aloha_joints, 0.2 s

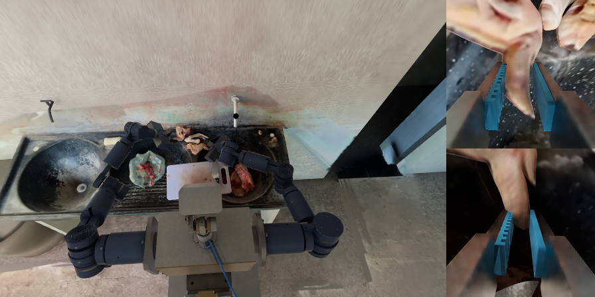R joints 166 -100 -3 50 62 -49 -166, 597 -18 -13, 45 35 -82, 77 -61 17, 13. L joints -144 -87 132 -56 -54 66 35, 648 186 40, 30 -53 -79, -90 -44 -4, 21. Camera -185 -44 1234, 53 -3 -85, -6 -100 0
[-2.518, -1.518, 2.295, -0.977, -0.936, 1.154, 0.619, 0.23, 2.889, -1.744, -0.059, 0.865, 1.081, -0.851, -2.892, 0.14]

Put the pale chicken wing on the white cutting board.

[-2.497, -1.445, 2.302, -1.183, -0.940, 1.255, 0.498, 0.00, 2.889, -1.744, -0.059, 0.865, 1.081, -0.851, -2.892, 0.00]
